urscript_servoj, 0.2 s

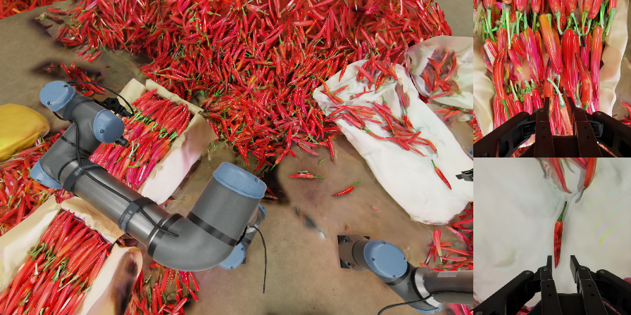R joints -131 -106 -104 -59 93 -71, 341 -737 125, 5 3 -100, 48 -88 0, 29. L joints -29 -98 -85 -87 90 91, 378 695 311, 0 0 -100, -51 -86 0, 27. Camera 90 238 1050, 31 3 -95, 4 -100 -2
servoj([-2.2908, -1.8429, -1.8225, -1.0295, 1.6309, -1.2364]) # right
rq_move(171) # right
servoj([-0.5009, -1.7033, -1.4918, -1.5197, 1.5718, 1.5861]) # left
rq_move(176) # left

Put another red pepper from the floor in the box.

servoj([-0.5549, -1.5804, -1.5252, -1.6070, 1.5719, 1.5439]) # left
rq_move(139) # left
